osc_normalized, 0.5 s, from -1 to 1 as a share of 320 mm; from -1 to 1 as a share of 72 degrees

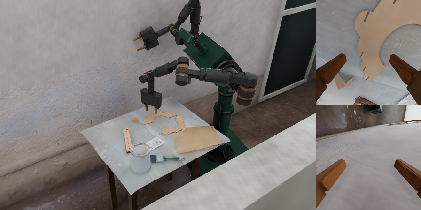R 377 -397 367, 94 0 -35, 35 -1 94, 72. L 398 -29 49, 0 -1 -100, -60 80 -1, 66. Camera 914 1539 1224, -28 -78 -56, -94 34 0

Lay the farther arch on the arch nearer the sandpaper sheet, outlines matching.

[0.000, 0.000, 0.000, 0.000, 0.000, 0.000, -1.00, -0.003, 0.008, -0.099, 0.000, 0.001, 0.001, -0.80]
